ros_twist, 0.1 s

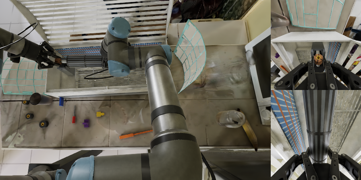R 610 -20 115, -2 39 -92, -100 -4 0, 64. L 599 209 153, 2 -37 -93, 100 4 0, 34. Camera 295 -217 852, 21 4 -98, 0 -100 -5

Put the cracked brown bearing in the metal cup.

right_twist: {linear: {x: 0.000, y: 0.000, z: 0.000}, angular: {x: 0.00, y: 0.00, z: 0.00}}
right_gripper: {position: 0.025}
left_twist: {linear: {x: -0.002, y: 0.022, z: 0.003}, angular: {x: 0.00, y: 0.00, z: 0.00}}
left_gripper: {position: 0.000}
